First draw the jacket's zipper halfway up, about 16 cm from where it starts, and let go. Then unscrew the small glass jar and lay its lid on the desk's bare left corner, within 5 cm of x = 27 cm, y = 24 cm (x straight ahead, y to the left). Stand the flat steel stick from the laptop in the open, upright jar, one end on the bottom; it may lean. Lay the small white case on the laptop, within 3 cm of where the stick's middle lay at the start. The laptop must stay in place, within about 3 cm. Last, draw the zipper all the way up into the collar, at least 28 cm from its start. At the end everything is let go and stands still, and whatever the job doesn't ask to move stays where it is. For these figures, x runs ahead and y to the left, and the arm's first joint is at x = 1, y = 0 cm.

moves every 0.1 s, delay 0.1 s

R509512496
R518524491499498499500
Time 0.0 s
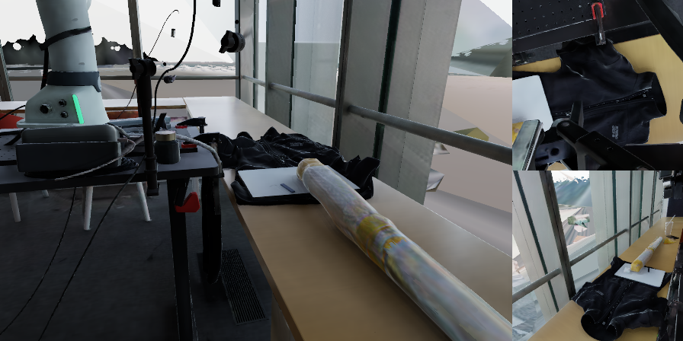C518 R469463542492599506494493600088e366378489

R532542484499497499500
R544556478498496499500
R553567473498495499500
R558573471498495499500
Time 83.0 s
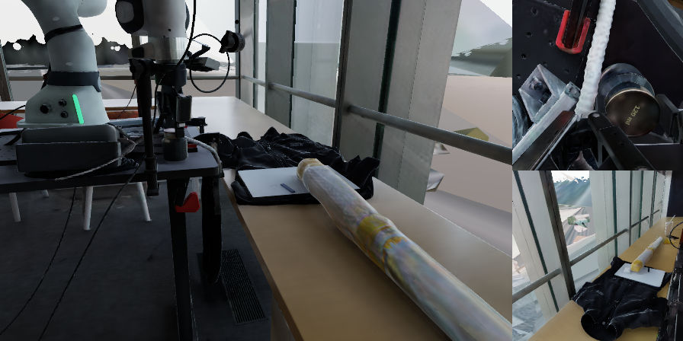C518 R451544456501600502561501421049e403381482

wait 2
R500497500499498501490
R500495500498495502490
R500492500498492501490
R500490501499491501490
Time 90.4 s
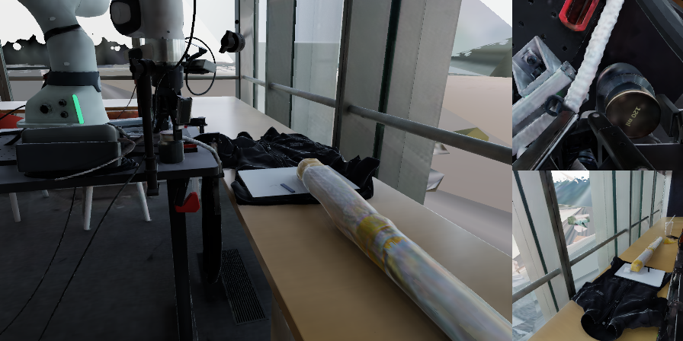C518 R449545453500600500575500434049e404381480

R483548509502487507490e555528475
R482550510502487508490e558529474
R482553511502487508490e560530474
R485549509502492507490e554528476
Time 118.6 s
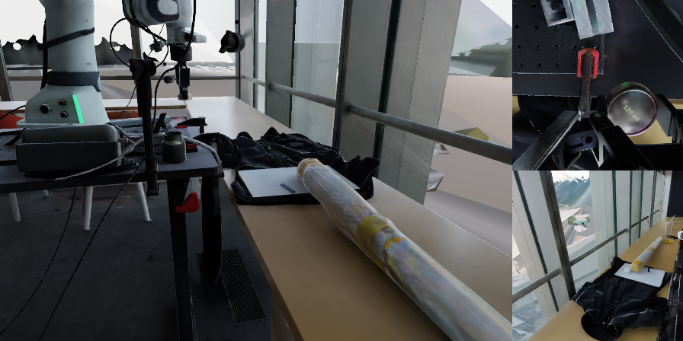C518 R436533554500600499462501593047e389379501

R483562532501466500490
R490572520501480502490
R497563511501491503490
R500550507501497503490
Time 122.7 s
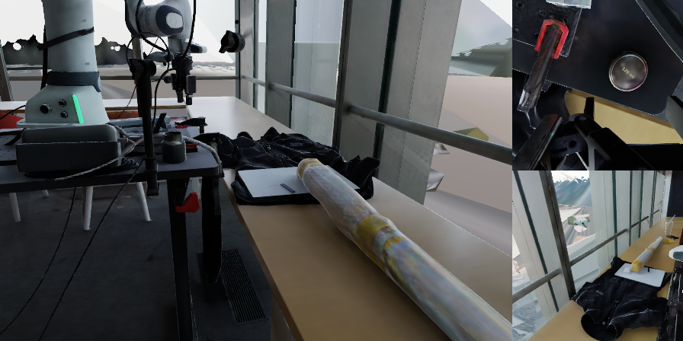C518 R438538563500600501443499582067e398382509

R565493433499535501500
R567503434500538502500
R568507439500540503500
R570508444500541503500
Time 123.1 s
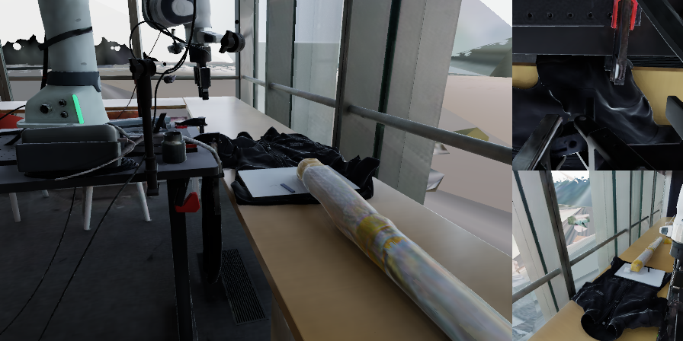C518 R459533543503600501475500597067e396380501

R572510447500541504500
R574511447500541504500
R575513447500540504500
R575514446500539504500
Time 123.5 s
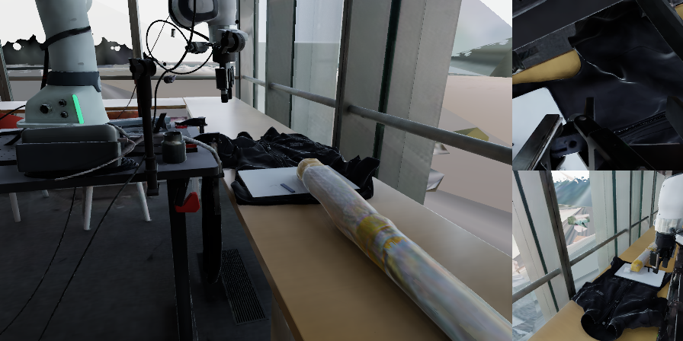C518 R480532525503600500516499599067e405382498

R572518444500537504500
R570521442501535504500
R562529437501534504500
R556535433502534504500
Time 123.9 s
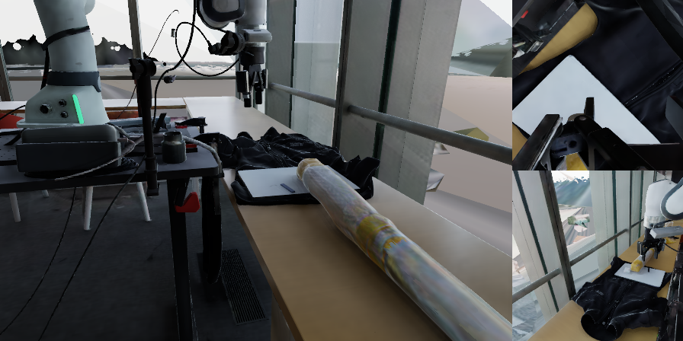C518 R501534507503600499551499586067e417387496

R545543429502533504500
R537549427502532503500e554542489
R529551428502528503500e551543487
R525552430501524502500
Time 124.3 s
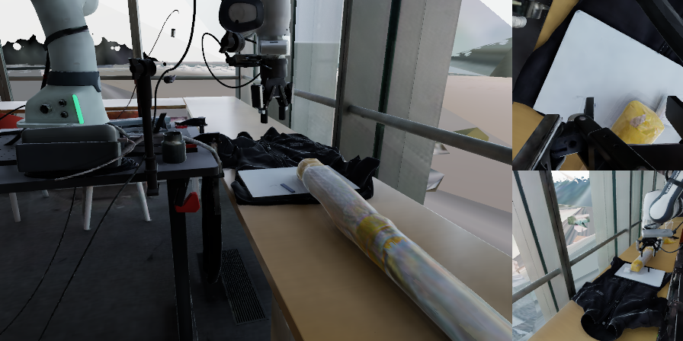C518 R514543484502600499576499565067e430395492

R522547439501519502500
R521543446501516501500
R518536459502512500500
R516529469502510500500
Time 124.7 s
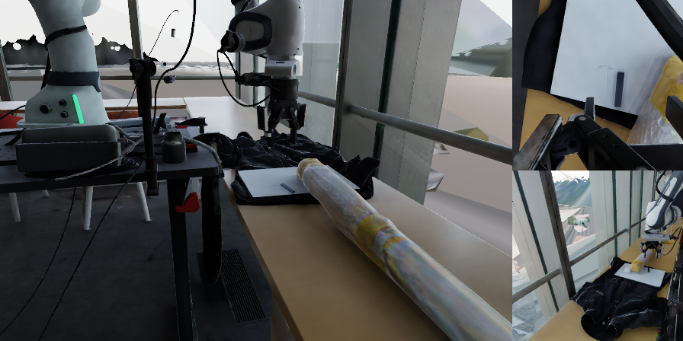C518 R519554464500600498587501549067e440405487

R512521483502506500500
R509515494502503500500
R506510501
R504508503
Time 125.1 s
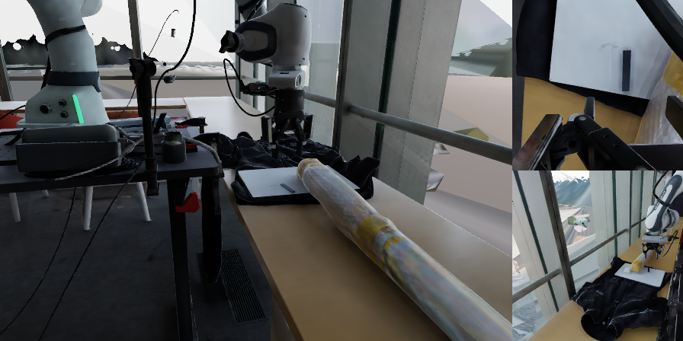C518 R521558457500600498590501544067e444410484

R503507504
R503508504
R502507504
R501506503
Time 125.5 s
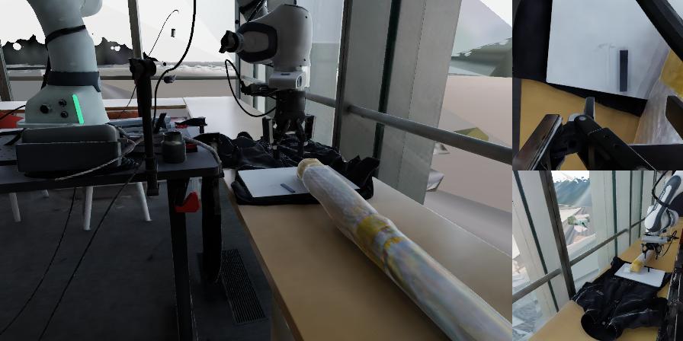C518 R522559458500600499591500542067e444410484

R500503501
hold
hold
R499498500
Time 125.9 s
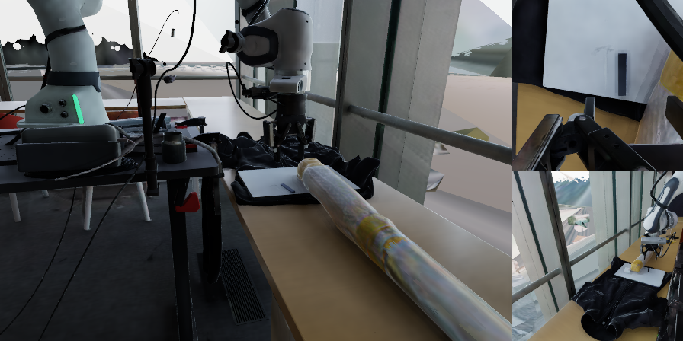C518 R522560458500600500590500543067e445412484

R499498499
R499498499
R499499499
R499499499
R499499499
R499499499
R499499499
R499499499
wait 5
R495509510500500500464
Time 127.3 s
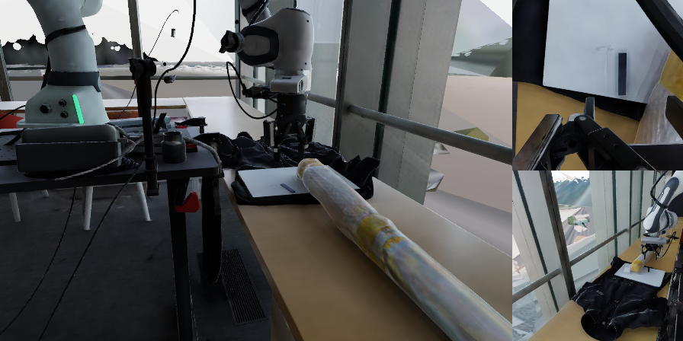C518 R522560458500600500590500543067e446412484

R491520519500499500464
R490522522500499500467
R493530520499499499477
R497533515499500498487
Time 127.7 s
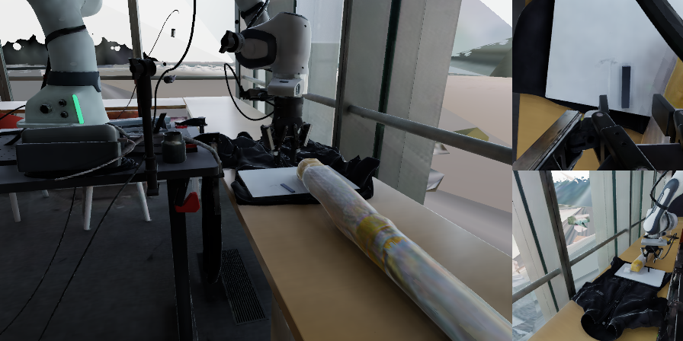C518 R520563462498600501590501544039e446412484

R499534510498500497500
R501532507498501497500
R502525505499501497500
R504521504
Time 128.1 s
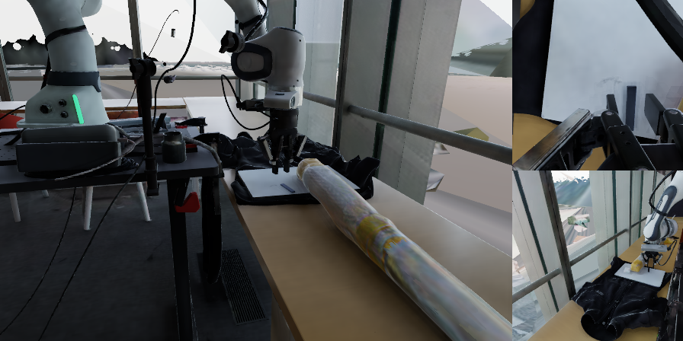C518 R517571465498600501589502545031e448416485

R507518503
R508517502
R509518502
R508518502
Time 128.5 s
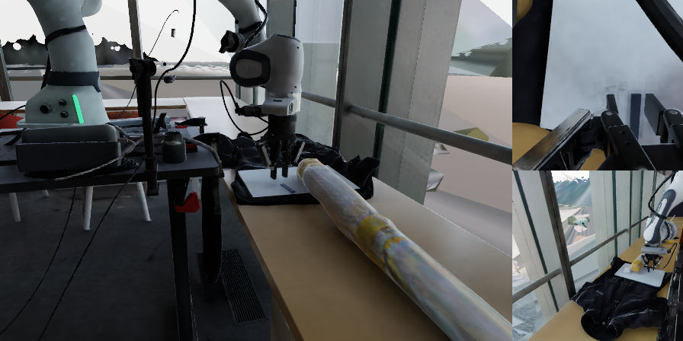C518 R517574465498600501589502545031e450418485

R508519502
R508517501
R508514501
R508511501
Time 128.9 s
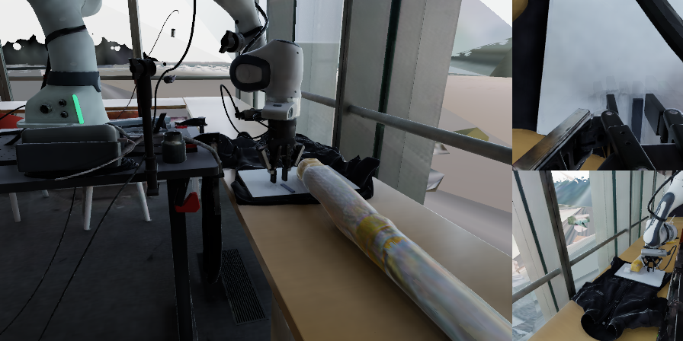C518 R517577465498600501589502545031e451420485

R508509501
R508508501
R506508501
R504506501
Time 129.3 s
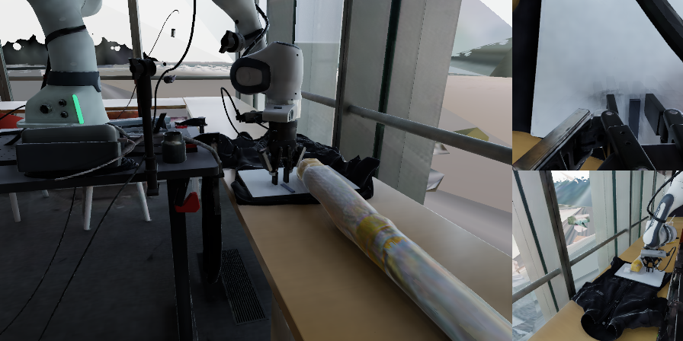C518 R518578466499600500589500545031e452422485

R502504500
hold
hold
hold
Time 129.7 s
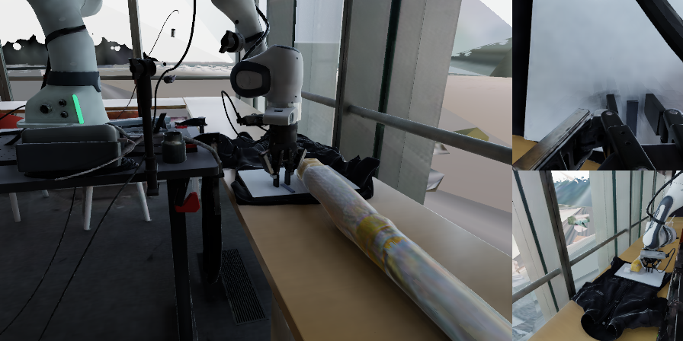C518 R519580466500600500590499544031e452423485

hold
hold
R499499501500500500468
R499499501500500500468
R499499501500500500471
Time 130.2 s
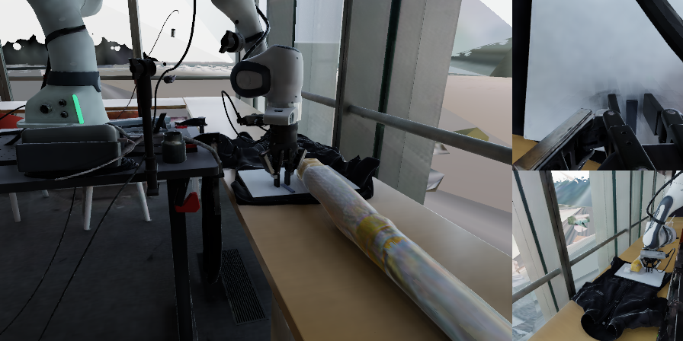C518 R519579465500600500590499544028e452423485

R499500501500500501481
R499500501500500501490
R499500501499500501490
R499500501499500501490
R499500501
R499500501
R498500500
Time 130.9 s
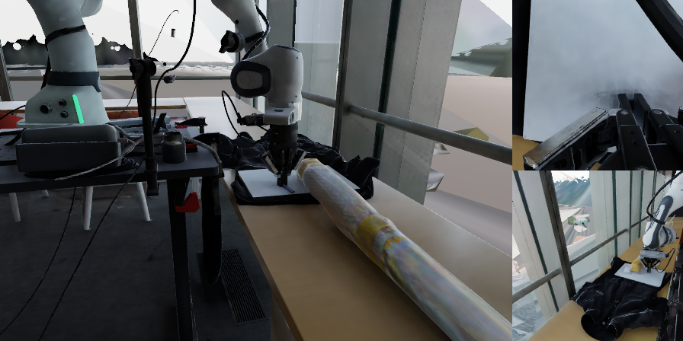C518 R519579466501600500590499544010e452423485

hold
R498500498
R498500498
R498500498
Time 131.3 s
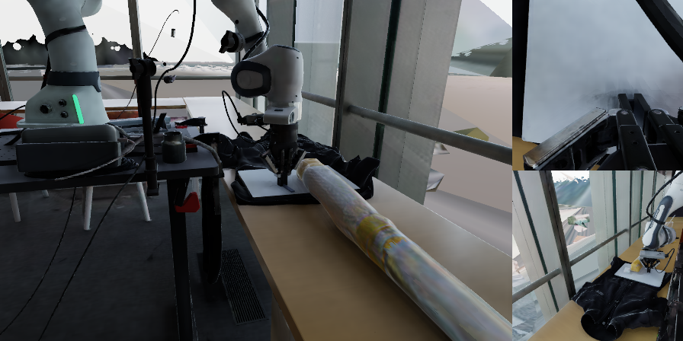C518 R519579466500600500590499544010e452423485

R498500498
R497492498
R496484499
R493467500502497503490
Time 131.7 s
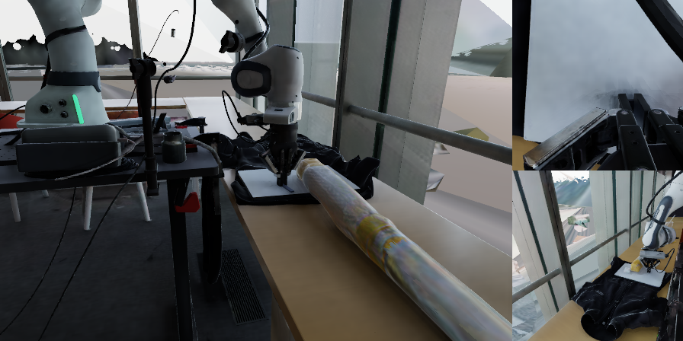C518 R519579466500600500590500544010e452423486

R491451503503494507490
R490428504508485517490
R491415505511478525490
R496428503510480520490
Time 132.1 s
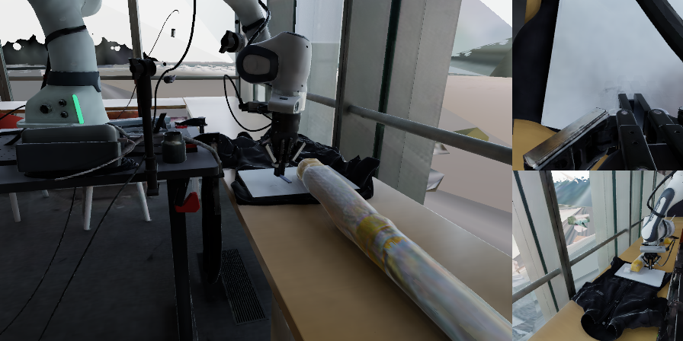C518 R517572466492600502588507548010e450418486

R500429500511478522490
R499454498509483516490
R499452499511479521490
R502466499510483516490
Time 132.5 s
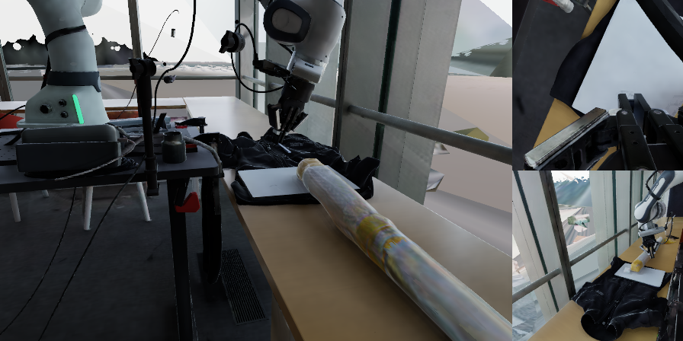C518 R514548467464593507572523566009e446412485

R499455499513478522490
R494444498515474527490
R479443495518469534490
R469447491519467536490
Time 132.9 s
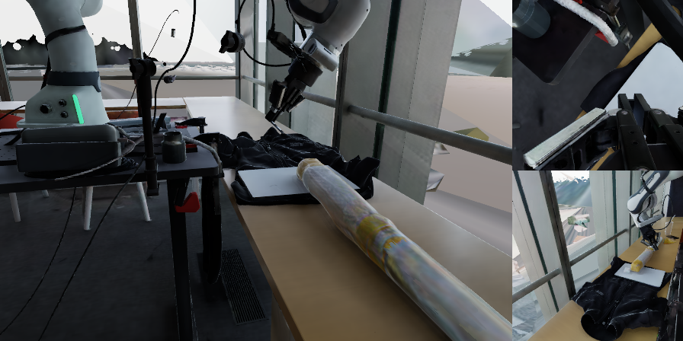C518 R508532467439579505549532581010e448416484

R452465487520468536490
R439481484520469536490
R427492482519472533490
R419496482517474530490
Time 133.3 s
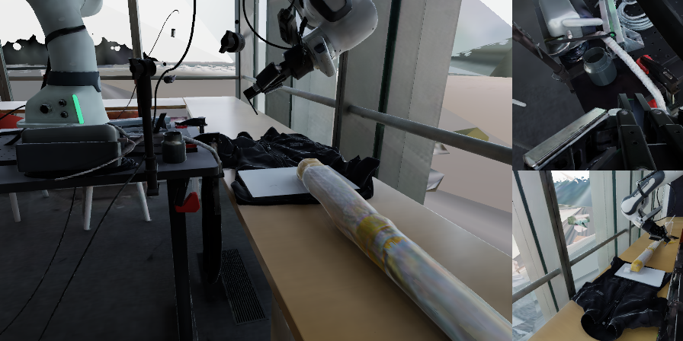C518 R492519463414550492508530595010e452423484

R412494484517476528490
R406490485517476528490
R408490487516478525490
R413492488515480521490
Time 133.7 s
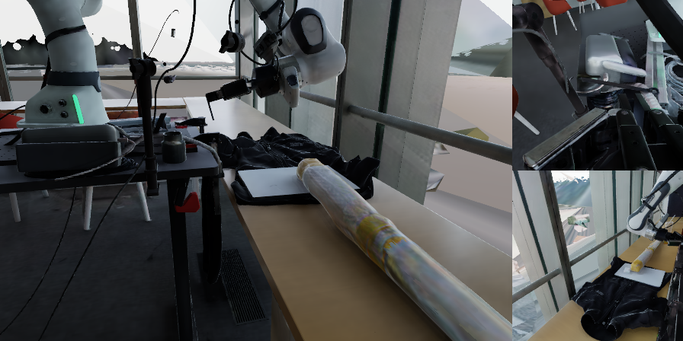C518 R468520456406522475479517596010e452422486

R438505492513485513490
R460515496511490506490
R480519499509494501490
R491518500508497499490
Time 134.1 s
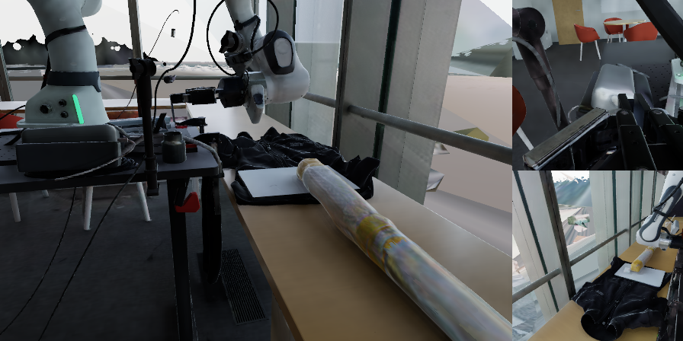C518 R450521453407507464464506593010e450418487

R497514501507498498490
R500511501507498498490
R501509501507498498490
R501507501506499499490
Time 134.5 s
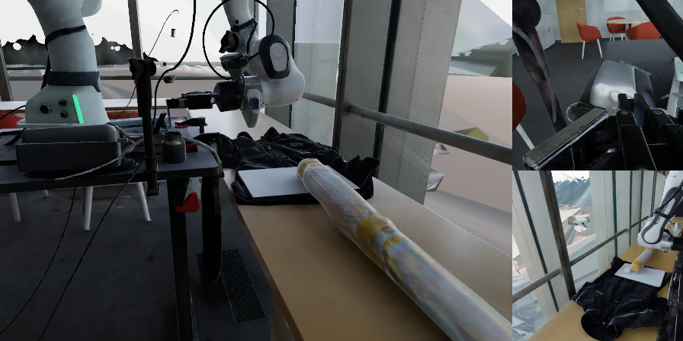C518 R448523453407508463463505593010e450418487

R500507502506499499490
R500507502506499499490
R500506502505499499490
R499504501504499499490
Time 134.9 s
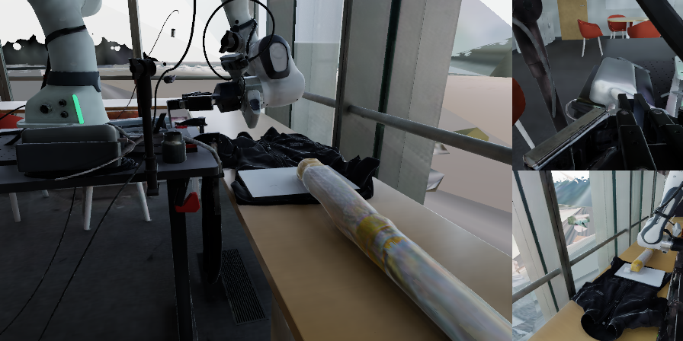C518 R448524453408509462463502593010e450418487

hold
hold
R499498499
R500497499
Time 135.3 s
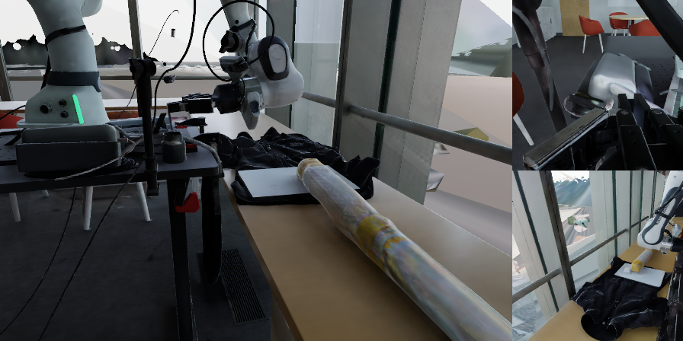C518 R448526453408510462462500592010e450418487

R500497500
R500497501
R500498501
hold
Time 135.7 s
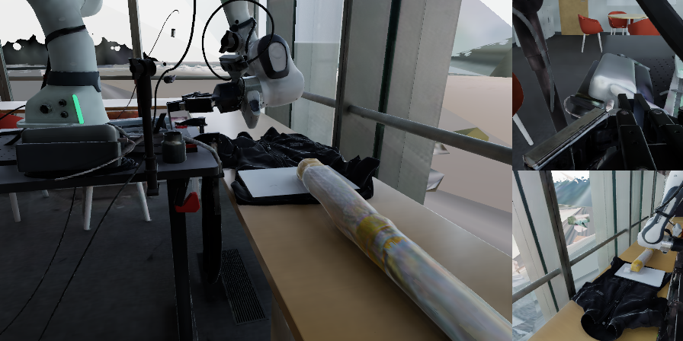C518 R448525453408511462462500593010e449417486

hold
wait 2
R500504500
R500507500
R500509500
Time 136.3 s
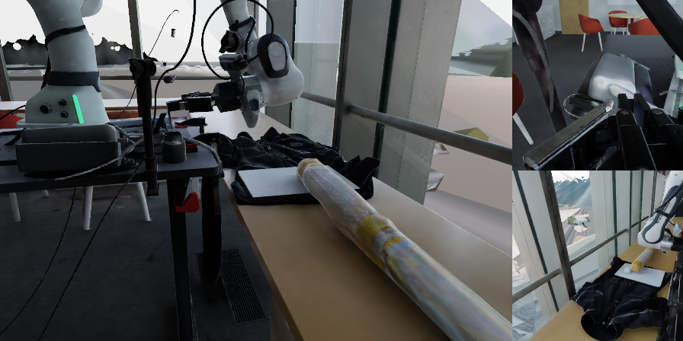C518 R448525453408511462462500592010e449417486

R501511500
R501513500
R501512500
R501513500
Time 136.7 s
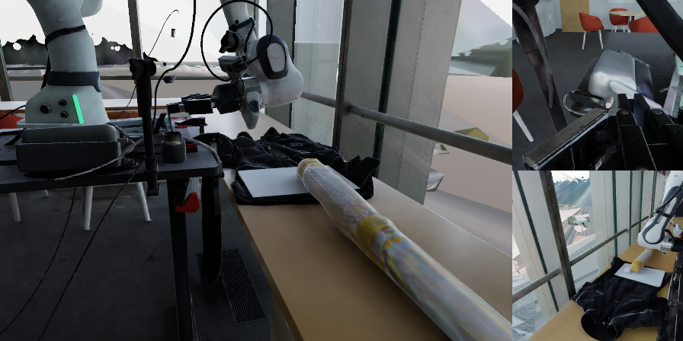C518 R448526453408512462462499592010e449417486

R502514500
R502515500
R503516500
R504516500
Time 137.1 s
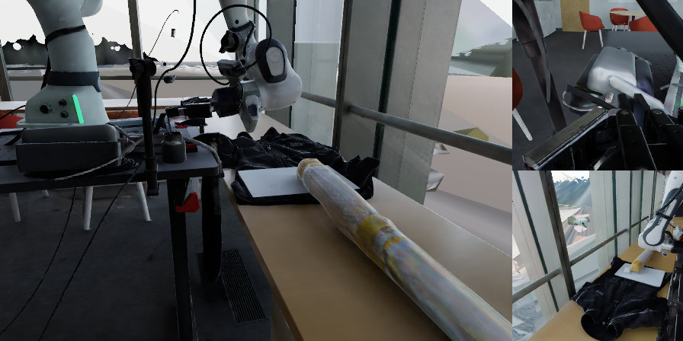C518 R447529453408512462461499592010e450419486

R504516500
R505516500497501501490
R505515500497501501490
R505515500497501501490
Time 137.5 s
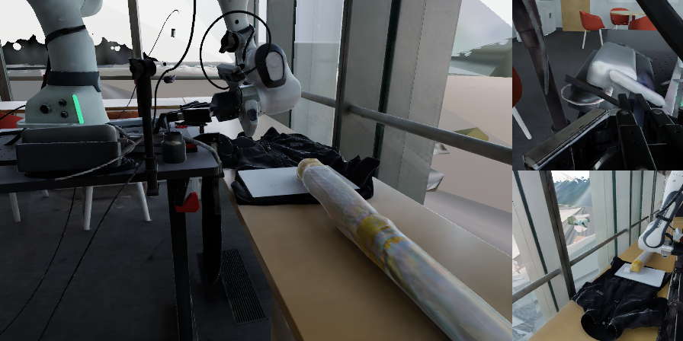C518 R447532453408512462461498592010e451421486

R505516500497501500490
R505516500497501500490
R505517500497502500490
R505517500497502500490
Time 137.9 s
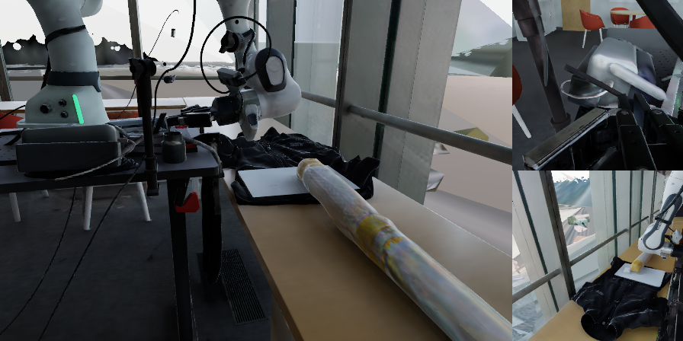C518 R447534453408512462461498592010e452423486

R504515500497502500490
R504512500496502500490
R503509500496502501490
R503507500496502500490
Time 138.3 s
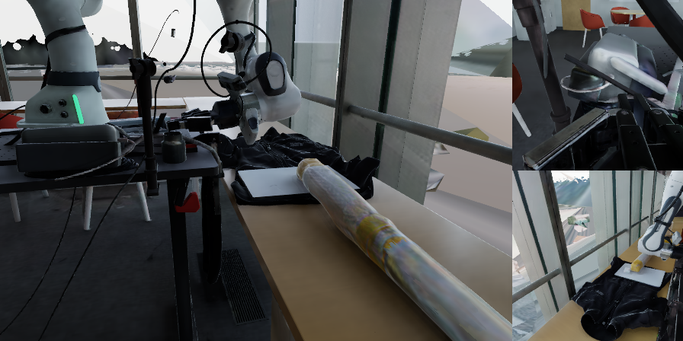C518 R447537453409512461461498592010e453424486

R503507500497502500490
R503506500497502500490
R503505500497502501490
R502504500
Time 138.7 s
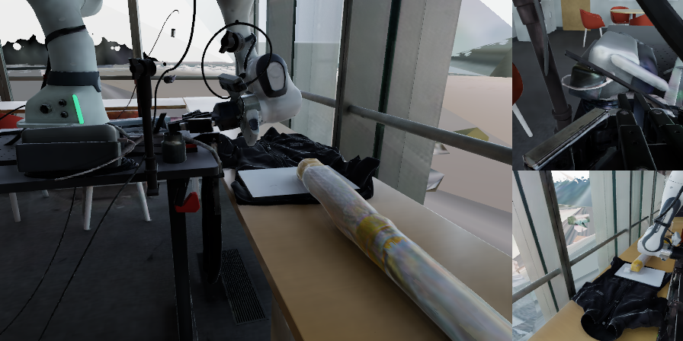C518 R448538453408512462461499592010e454426486

hold
R499498503
R499496503
R499496504
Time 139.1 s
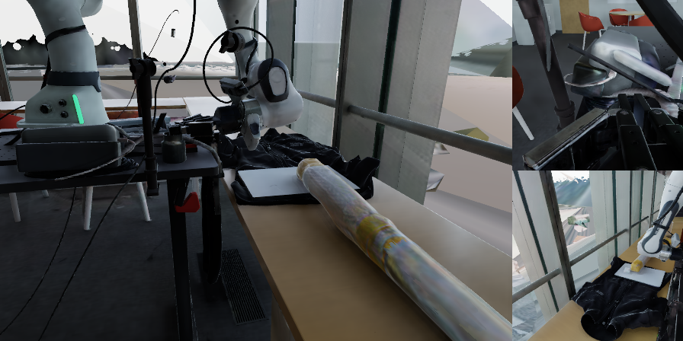C518 R448539452408510462462501592010e455428486

R500497503
R500498503
R499498502
R499498501
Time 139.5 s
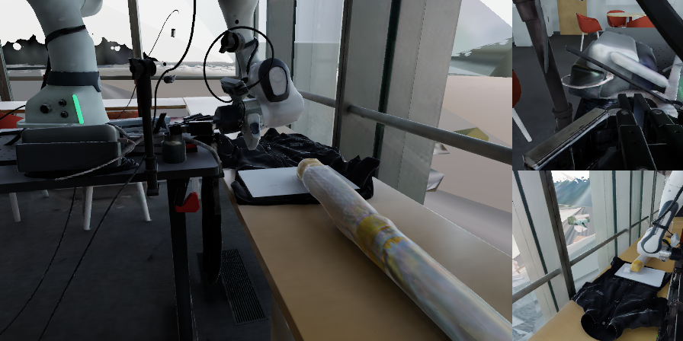C518 R448539453408510463463501593010e455428486

R499498500
hold
R499498500
R499498500
R499498500
R499498499
R499499499
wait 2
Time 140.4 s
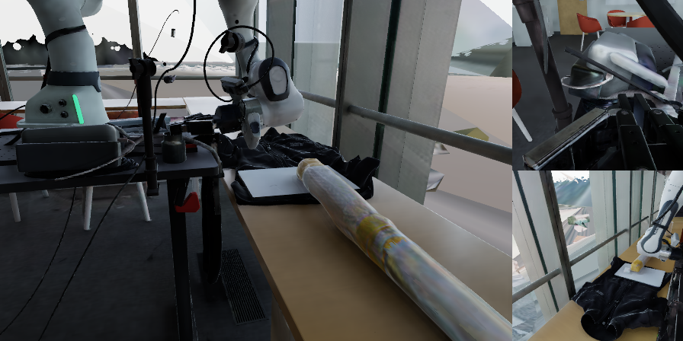C518 R449538453408510463463501593010e455428486

hold
hold
hold
hold
R500501500501499499540
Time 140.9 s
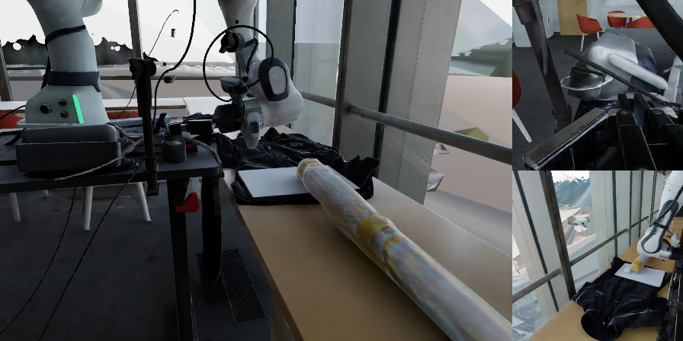C518 R448538453408510463463501593010e454428486

R500501500501499499540
R500501500501499499540
R501502500501500499540
R501502499501500499540
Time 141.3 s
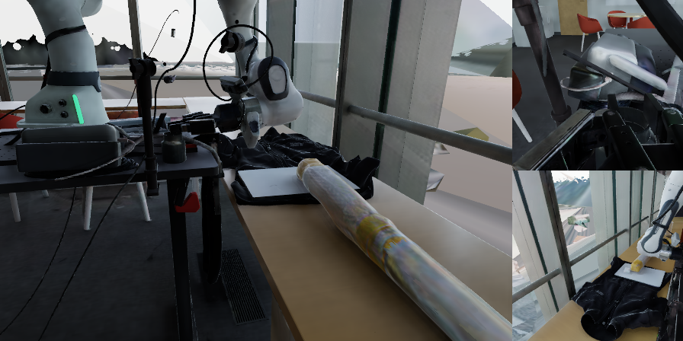C518 R448538453408510463462501593034e454427486

R501502499501500500531
R500502499500500500521
R500501499500500500512
hold
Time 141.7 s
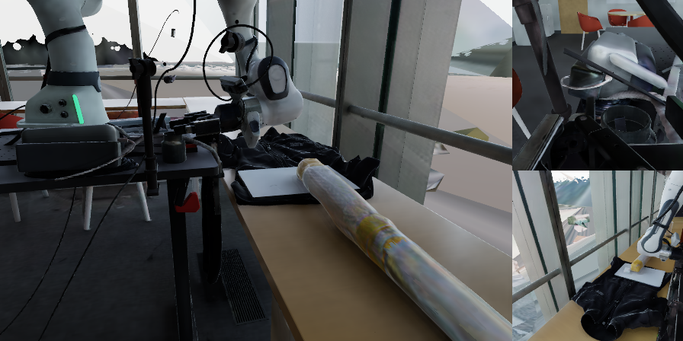C518 R448538453408511463462501593068e454427487

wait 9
R508494504
R516488508
R533480516502500497500
R548472524503500494500
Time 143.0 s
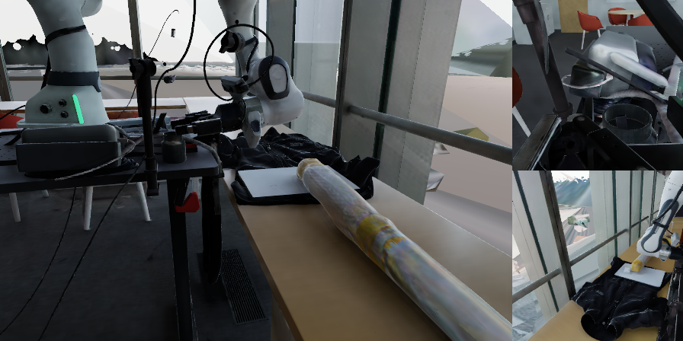C518 R450538453408512462462501593069e454427487

R566481531507500486500
R578493535509500479500
R585507535512499473500
R587518533515499468500
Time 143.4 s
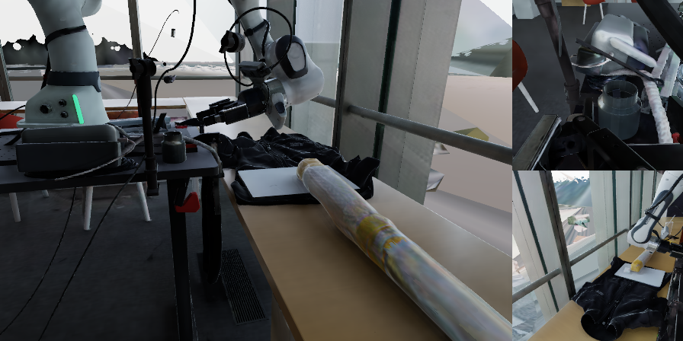C518 R468534461412528462461501592069e453424489

R587525532516499466500
R586526531517500465500
R585526531518500465500
R585525531518500465500
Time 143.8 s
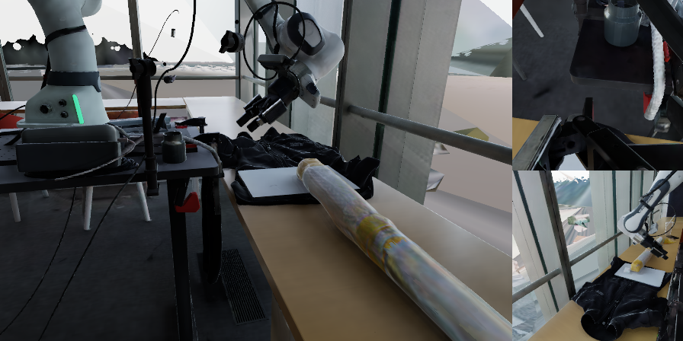C518 R495542469430563467458501591069e451421489

R585525531518500465500
R584524531518500465500
R581524531518499466500
R576524531517499467500
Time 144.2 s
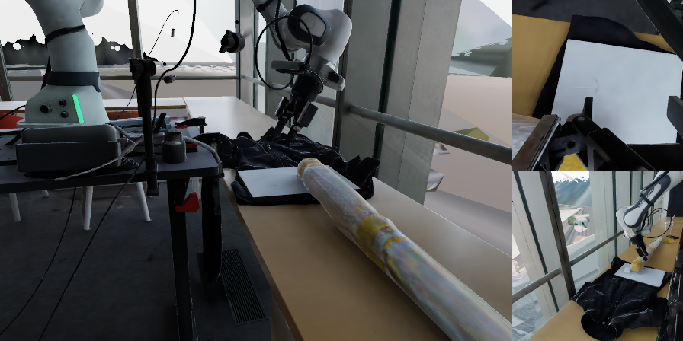C518 R522550477460590480458502591069e450420486

R565523529515499472500
R556522527514499475500
R544520523512499481500
R535518519510499486500
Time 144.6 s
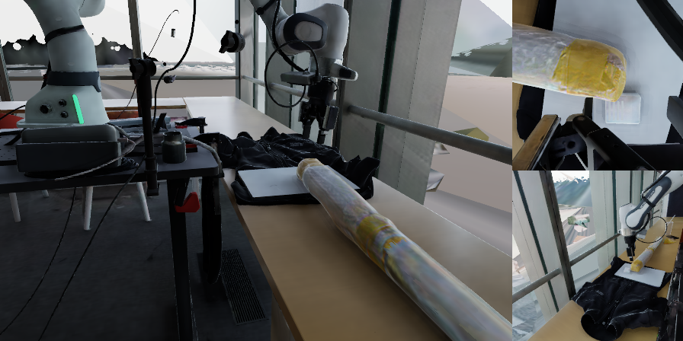C518 R542555484490599493458503590069e451421483

R521513514507499492500
R512509512505499496500
R507506510504499498500
R505504510503499499500
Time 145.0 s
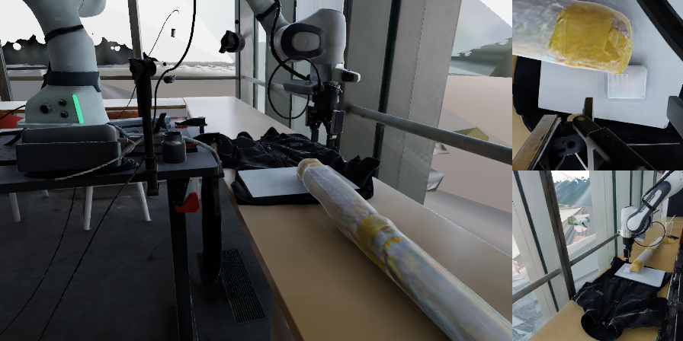C518 R548557486500600497458502591069e452423481

R503504509503499500500
R502505508503499500500
R502505507
R502504504
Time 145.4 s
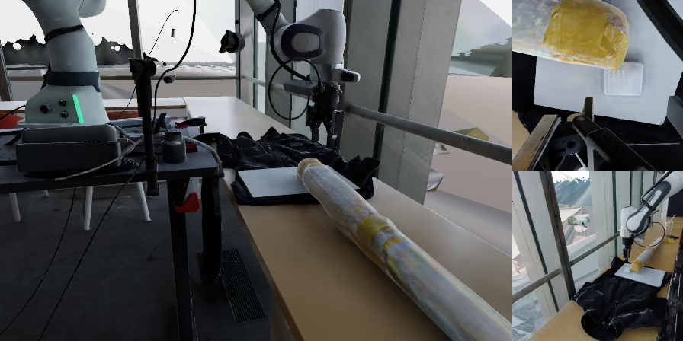C518 R549558488500600499457501590069e452423481

R503503502
R502501500
hold
hold
